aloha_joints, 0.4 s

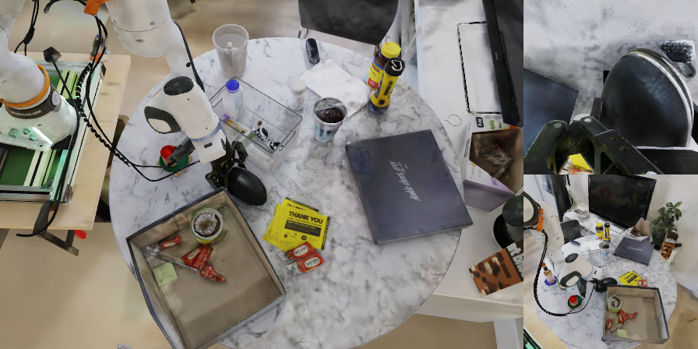R joints 7 42 -12 -138 20 203 8, 522 -143 23, 34 -27 -90, 51 86 -6, 76. Camera 602 -595 974, -1 45 -89, 100 2 0
[0.119, 0.732, -0.215, -2.401, 0.355, 3.543, 0.147, 0.86]

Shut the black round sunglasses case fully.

[0.110, 0.733, -0.210, -2.406, 0.344, 3.552, 0.144, 1.00]
